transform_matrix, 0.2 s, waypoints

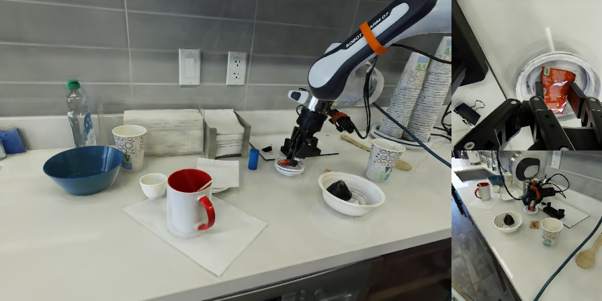R 612 -123 35, 15 15 -98, -76 65 -1, 29. Camera 217 506 395, 67 -60 -44, -64 -77 8
matrix: -0.633 -0.760 0.145 0.612 -0.745 0.650 0.150 -0.123 -0.209 -0.013 -0.978 0.035; gripper: 0.029

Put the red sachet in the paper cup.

matrix: -0.635 -0.757 0.151 0.592 -0.744 0.653 0.143 -0.140 -0.207 -0.022 -0.978 0.108; gripper: 0.000
